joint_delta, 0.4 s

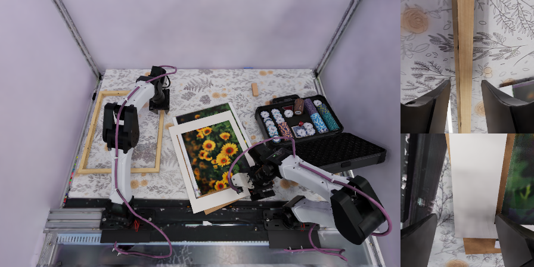R joints 34 68 31 -49 -20 -73, 120 -192 20, -12 31 -94, 95 32 -2, 74. L joints -12 132 108 -47 -4 -12, 487 215 31, 35 1 -94, 1 -100 0, 39. Camera -176 8 954, 50 2 -86, 1 -100 -2

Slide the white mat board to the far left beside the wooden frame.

R497501495516502507499 L498505484521496502501
